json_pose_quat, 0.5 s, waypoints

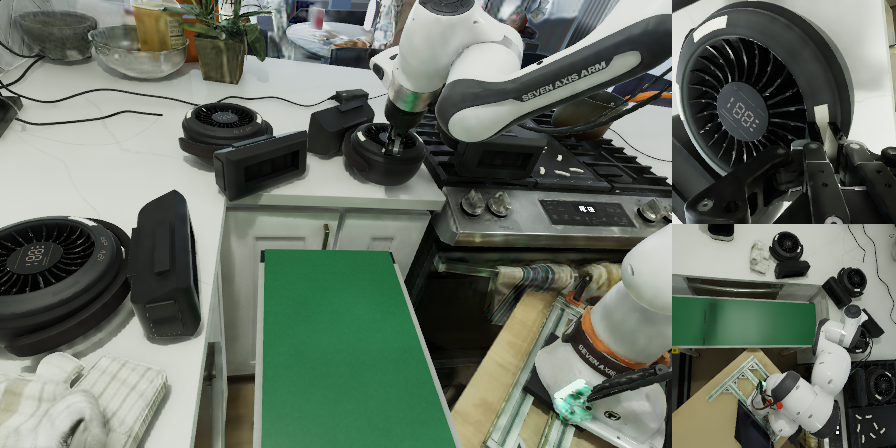R 525 -14 123, 26 -38 -89, -51 73 -46, 11. Camera 180 637 486, 44 -64 -63, -74 -66 15
{"arm": {"position": [0.525, -0.014, 0.123], "rotation": [0.069, -0.292, 0.927, -0.225], "gripper": 0.011}}

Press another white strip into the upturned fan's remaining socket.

{"arm": {"rotation": [0.069, -0.292, 0.927, -0.226], "gripper": 0.026}}
